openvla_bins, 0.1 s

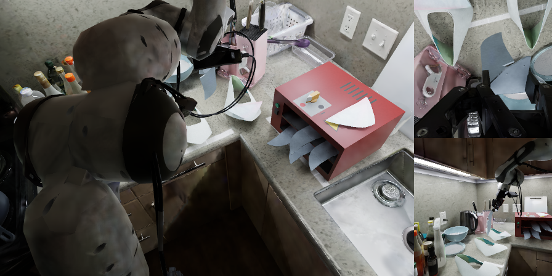R 6 -247 921, 1 27 96, -98 18 -4, 44. Camera 862, -10 -61 -79

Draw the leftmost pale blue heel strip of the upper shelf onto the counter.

126 123 138 130 127 128 15
